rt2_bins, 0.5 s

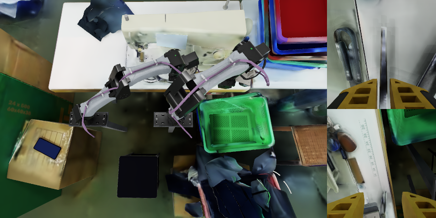R 159 -450 172, 10 1 -100, -98 17 -9, 34. L 252 -241 33, 27 -1 -96, -96 8 -27, 9. Camera -122 -199 873, 20 2 -98, 1 -100 -2

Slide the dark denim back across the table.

0 128 128 128 128 128 128 161 127 127 129 128 128 127 205
